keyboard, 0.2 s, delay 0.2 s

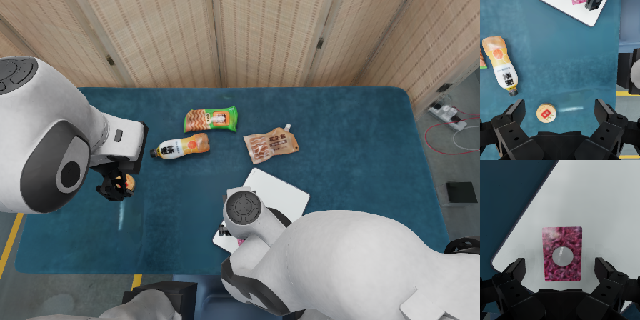R 1 827 96, 0 100 -2, 99 0 15, 85. L -248 550 189, 3 100 -1, -5 0 -100, 85. Camera 867, -1 93 37, 100 1 0

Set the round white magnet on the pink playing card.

R> d1 r22 w1
